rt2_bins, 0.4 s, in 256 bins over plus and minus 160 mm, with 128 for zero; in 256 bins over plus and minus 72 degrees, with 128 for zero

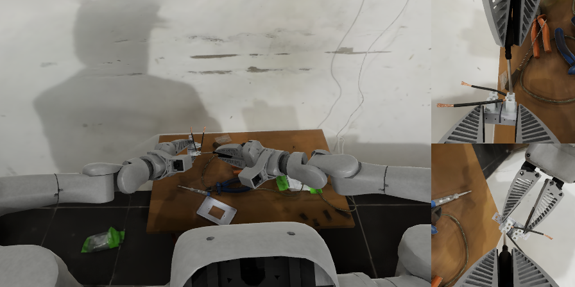R 569 -4 166, 58 69 -43, 27 34 90, 18. L 607 98 146, 70 -45 -55, -62 -3 -78, 47. Camera -58 24 917, 67 -1 -75, -5 -100 -3

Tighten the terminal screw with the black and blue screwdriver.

0 129 130 127 128 128 128 255 128 128 128 128 128 128 246
